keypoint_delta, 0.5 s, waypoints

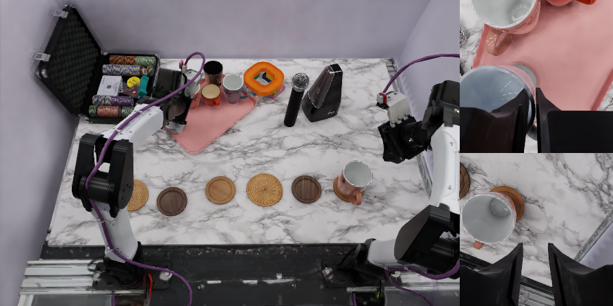R 417 764 436, -19 89 42, 86 -6 51, 30. L -149 860 630, 19 73 65, 91 12 -40, 9. Camera 947, 0 87 49, 100 0 0

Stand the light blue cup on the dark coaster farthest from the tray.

R510486494510492528531500499 L500502499493499501509502494
